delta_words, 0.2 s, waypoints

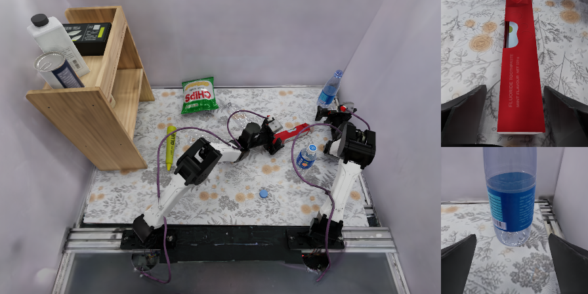R 499 895 744, 1 -15 99, 100 0 -1, 89. L 252 933 594, 90 20 38, 39 0 -92, 75. Camera 961, -1 86 51, 100 1 0

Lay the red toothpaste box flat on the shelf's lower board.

R up 1 ccw 1 open 1 L right 6 down 7 near 1 tipnear 1 ccw 1 tipleft 1 close 1
